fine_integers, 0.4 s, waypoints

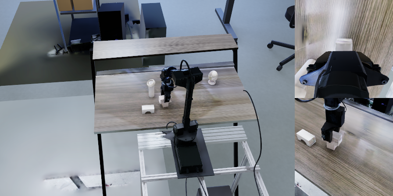R 249 46 61, 0 0 -100, -99 -16 0, 43. Camera -757 253 1090, 70 -8 -71, -12 -99 0
24882,4632,6065,-23913,20370,-62,4307

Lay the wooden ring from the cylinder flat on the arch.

28200,7324,13860,-24158,22741,-2508,5600
